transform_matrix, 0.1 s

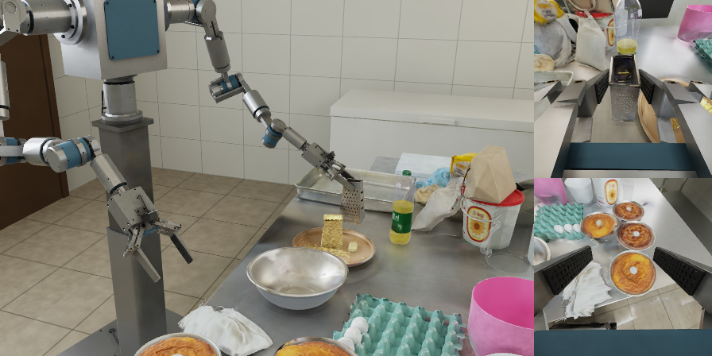R 628 -412 265, 74 -2 -67, -1 -100 1, 93. L 605 510 177, 84 13 -53, 14 -99 -1, 44. Base. Camera 1386 -1138 862, -54 77 -34, 82 58 0
right matrix: 0.670 -0.013 0.743 0.628 0.001 -1.000 -0.018 -0.412 0.743 0.013 -0.669 0.265; gripper: 0.093
left matrix: 0.523 0.144 0.840 0.605 0.069 -0.990 0.126 0.510 0.850 -0.008 -0.527 0.177; gripper: 0.044
base: 0.000 0.000 0.000

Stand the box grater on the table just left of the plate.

right matrix: 0.670 -0.012 0.742 0.628 0.002 -1.000 -0.017 -0.412 0.742 0.013 -0.670 0.265
left matrix: 0.522 0.132 0.842 0.605 0.064 -0.991 0.115 0.514 0.850 -0.006 -0.526 0.171; gripper: 0.034
